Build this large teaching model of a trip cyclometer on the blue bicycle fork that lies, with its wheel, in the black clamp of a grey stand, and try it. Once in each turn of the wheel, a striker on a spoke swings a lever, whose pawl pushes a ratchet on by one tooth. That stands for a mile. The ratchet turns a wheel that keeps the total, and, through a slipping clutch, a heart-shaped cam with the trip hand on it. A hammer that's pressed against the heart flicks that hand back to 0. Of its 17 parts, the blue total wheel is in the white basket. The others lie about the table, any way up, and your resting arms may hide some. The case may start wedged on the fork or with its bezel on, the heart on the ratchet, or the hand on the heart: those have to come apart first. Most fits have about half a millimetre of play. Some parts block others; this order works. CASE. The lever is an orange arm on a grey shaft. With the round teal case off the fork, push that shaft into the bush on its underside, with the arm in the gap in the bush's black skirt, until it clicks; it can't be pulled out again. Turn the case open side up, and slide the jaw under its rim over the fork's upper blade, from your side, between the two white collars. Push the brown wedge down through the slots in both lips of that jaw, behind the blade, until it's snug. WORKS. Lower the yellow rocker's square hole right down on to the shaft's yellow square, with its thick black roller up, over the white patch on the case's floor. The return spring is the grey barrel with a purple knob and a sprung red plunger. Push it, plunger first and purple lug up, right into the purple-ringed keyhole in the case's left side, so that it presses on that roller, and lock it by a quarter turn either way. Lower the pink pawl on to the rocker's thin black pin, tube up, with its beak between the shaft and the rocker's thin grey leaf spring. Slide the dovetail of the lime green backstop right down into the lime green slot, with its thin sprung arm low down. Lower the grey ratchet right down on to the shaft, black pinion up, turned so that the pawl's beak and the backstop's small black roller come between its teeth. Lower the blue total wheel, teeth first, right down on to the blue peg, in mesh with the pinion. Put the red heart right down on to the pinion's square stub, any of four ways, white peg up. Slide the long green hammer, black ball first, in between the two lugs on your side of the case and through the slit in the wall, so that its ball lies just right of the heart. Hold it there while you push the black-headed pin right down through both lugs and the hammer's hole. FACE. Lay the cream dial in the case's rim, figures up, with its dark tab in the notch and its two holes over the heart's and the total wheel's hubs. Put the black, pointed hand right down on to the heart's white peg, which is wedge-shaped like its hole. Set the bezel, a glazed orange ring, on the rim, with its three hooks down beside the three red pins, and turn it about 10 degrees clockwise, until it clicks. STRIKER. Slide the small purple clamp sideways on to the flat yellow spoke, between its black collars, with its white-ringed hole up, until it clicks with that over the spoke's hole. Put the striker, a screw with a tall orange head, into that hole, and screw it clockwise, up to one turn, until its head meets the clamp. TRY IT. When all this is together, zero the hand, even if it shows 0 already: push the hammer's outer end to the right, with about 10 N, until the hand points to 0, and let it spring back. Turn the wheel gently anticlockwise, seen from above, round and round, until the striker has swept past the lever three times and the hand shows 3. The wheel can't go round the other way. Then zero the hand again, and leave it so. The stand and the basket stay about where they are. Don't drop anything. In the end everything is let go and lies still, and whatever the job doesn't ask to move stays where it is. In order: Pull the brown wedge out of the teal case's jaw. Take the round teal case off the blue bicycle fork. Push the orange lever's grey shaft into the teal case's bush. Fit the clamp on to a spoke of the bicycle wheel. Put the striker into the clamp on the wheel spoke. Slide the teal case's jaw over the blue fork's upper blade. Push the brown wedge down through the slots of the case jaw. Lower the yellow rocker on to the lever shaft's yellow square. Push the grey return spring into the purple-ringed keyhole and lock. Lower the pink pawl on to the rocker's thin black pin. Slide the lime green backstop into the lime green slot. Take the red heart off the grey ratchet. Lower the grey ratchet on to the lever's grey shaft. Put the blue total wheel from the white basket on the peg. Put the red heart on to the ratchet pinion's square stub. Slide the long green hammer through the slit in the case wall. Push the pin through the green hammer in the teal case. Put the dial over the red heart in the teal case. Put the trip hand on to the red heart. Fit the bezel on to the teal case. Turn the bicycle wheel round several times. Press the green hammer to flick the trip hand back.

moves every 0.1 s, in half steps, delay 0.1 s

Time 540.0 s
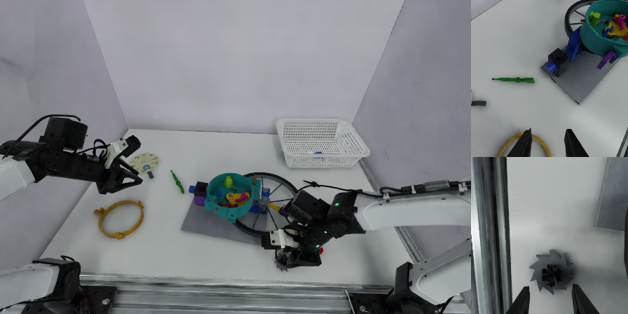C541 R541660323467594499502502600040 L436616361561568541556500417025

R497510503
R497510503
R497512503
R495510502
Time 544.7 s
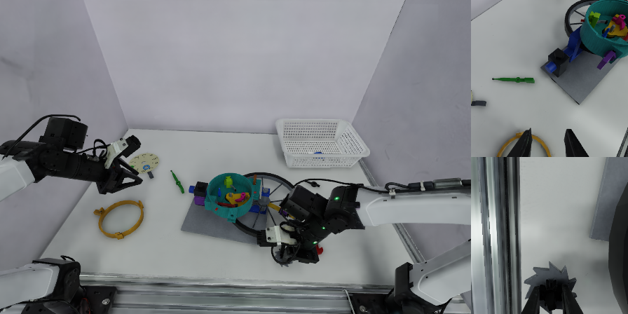C541 R535651321466594499500501600021 L436616361561568541556500417025

R468370477500524494490
R466370494500528496490
R452382525501534496490
R444400547500538496490
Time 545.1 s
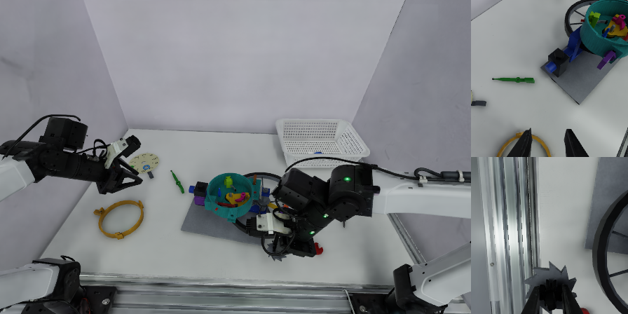C541 R528631317464593500505502600021 L436616361561568541556500417025

R441432561498536493490
R443450566500534494490
R451458563501530496490
R453464574503532497490
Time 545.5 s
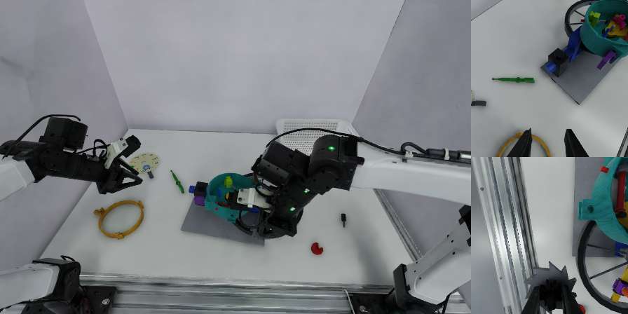C541 R517620323466594503518503598021 L436616361561568541556500417025

R450466582504532500490
R449470583504530501490
R451480591504530501490
R456486594504530501490
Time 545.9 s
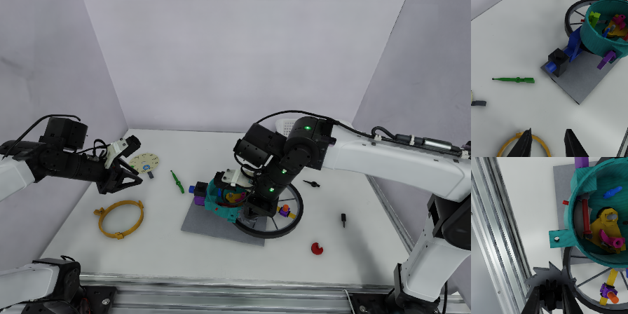C541 R509617334468594507530503595021 L436616361561568541556500417025

R456490601506530502490
R469492576506524502490
R473496577506524502490
R476498576506524502490
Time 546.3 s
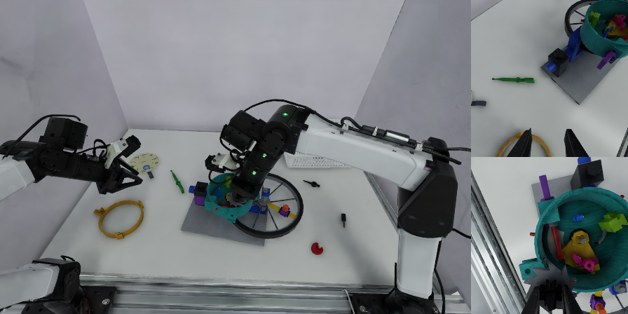C541 R503618344469595510539503592021 L436616361561568541556500417025

R472496586507526505490
R477500577507524503490
R487512557506518502490
R488514543506514502490
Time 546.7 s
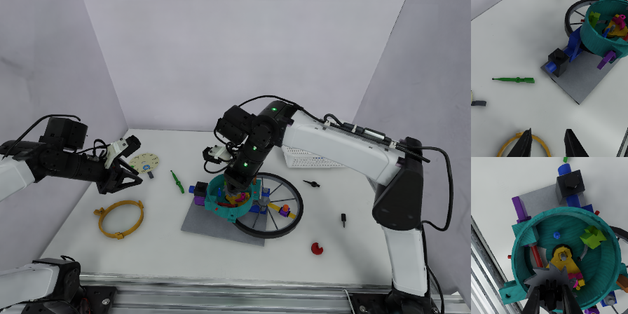C541 R500619353470595513546503589021 L436616361561568541556500417025

R488516536506512502490
R489514534507512505490
R488520532507510505490
R489520530507510505490
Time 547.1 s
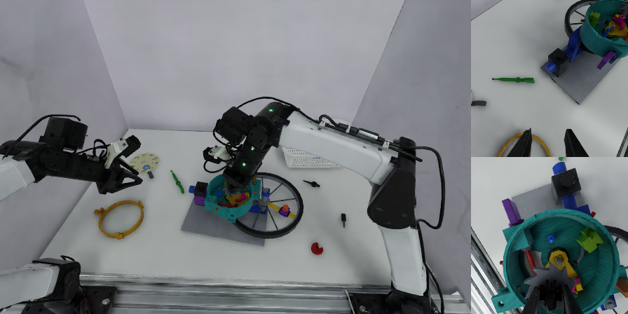C541 R500622355471595513548503588021 L436616361561568541556500417025

R487514529509508505490
R487510529510508508490
R487510529510508508490
R489508528510508508490
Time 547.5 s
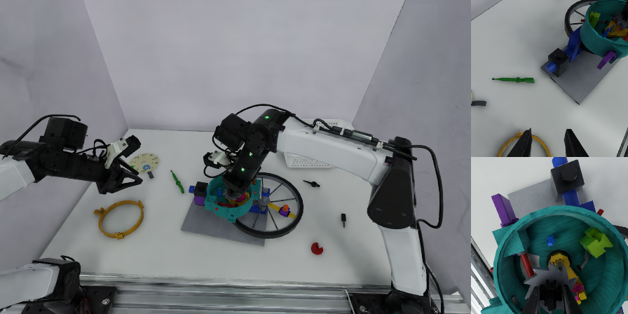C541 R500626355473595512549503587021 L436616361561568541556500417025

R487492529510508508490
R487484529512508509490
R490484526510508508490
R492484527510508508490
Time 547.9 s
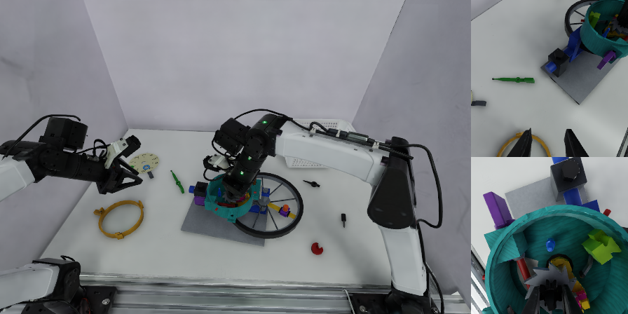C541 R500629355473595512549503587021 L436616361561568541556500417025

R490484526510508508490
R493484525508508507490
R493484523509508505490
R496486518507506505490
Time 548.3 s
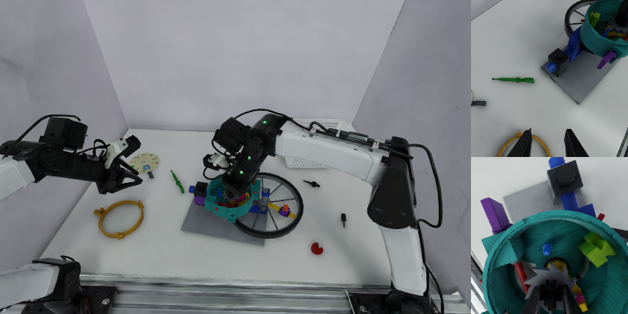C541 R499628357472595514550502587021 L436616361561568541556500417025

R494486511505502504490
R494488504
R495490502
R495490502
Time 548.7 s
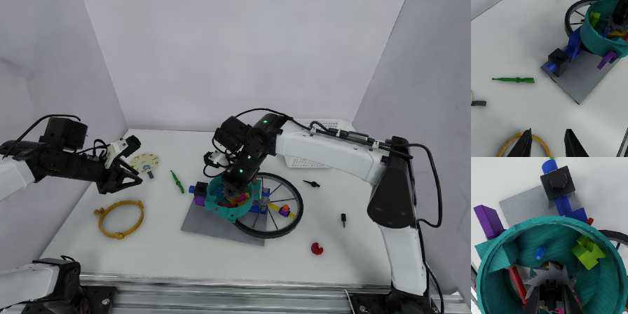C541 R499628358471594517552500586021 L436616361561568541556500417025

R496490500
R497492501
hold
hold
